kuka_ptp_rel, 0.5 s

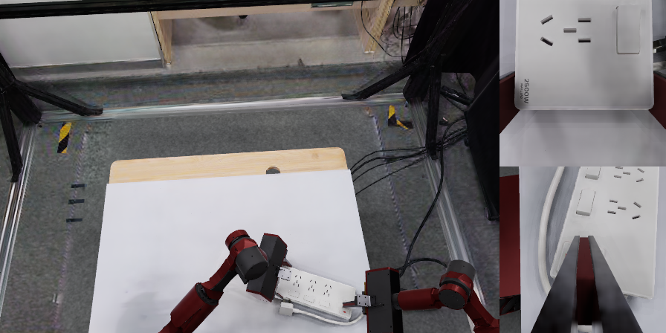R joints 105 -47 -109 -122 76 84 -39, 224 -243 51, 10 61 -78, 99 -17 -1, 0. L joints -97 -119 144 -94 -10 106 51, 308 -73 24, -15 -40 -90, -93 37 -1, 85. Camera 70 26 1203, 46 -2 -89, -7 -100 -1

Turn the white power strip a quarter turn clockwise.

R: PTP_REL {A1 15.01, A2 -3.02, A3 -3.84, A4 5.05, A5 -3.50, A6 17.83, A7 4.53}
L: GRIP(82.2)
